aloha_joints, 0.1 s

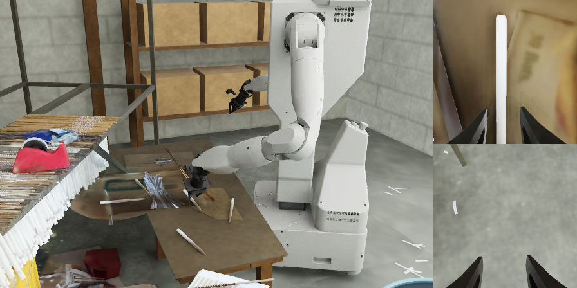R joints 33 -47 -23 82 -59 -34 -4, 363 -755 135, 52 -27 -81, -46 -89 0, 41. L joints -1 44 -34 -90 5 27 34, 437 231 28, 26 -42 -87, -86 -51 -1, 31. Torso joints -537. Base. Camera 120 1944 900, 12 -93 -34, -99 -13 0
[-0.021, 0.775, -0.594, -1.574, 0.096, 0.477, 0.591, 0.34, 0.581, -0.815, -0.410, 1.429, -1.037, -0.593, -0.073, 0.45, -0.537, 0.000, 0.000, 0.000]

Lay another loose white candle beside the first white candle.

[-0.014, 0.762, -0.603, -1.557, 0.091, 0.469, 0.591, 0.36, 0.581, -0.815, -0.410, 1.429, -1.037, -0.593, -0.073, 0.47, -0.537, 0.000, 0.000, 0.000]
